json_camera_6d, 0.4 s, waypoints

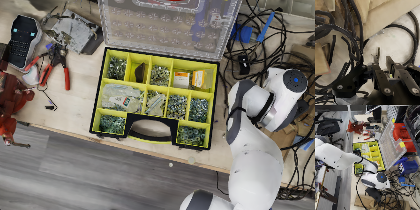R 369 7 1240, -1 22 98, -84 53 -12, 23. Camera 1247, 0 -21 -98
{"arm": {"position": [0.369, 0.007, 1.240], "rotation": [0.544, 0.820, -0.180, -0.839, 0.530, -0.123], "gripper": 0.023}}

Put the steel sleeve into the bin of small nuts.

{"arm": {"position": [0.373, 0.005, 1.259], "rotation": [0.543, 0.822, -0.172, -0.839, 0.533, -0.103], "gripper": 0.023}}
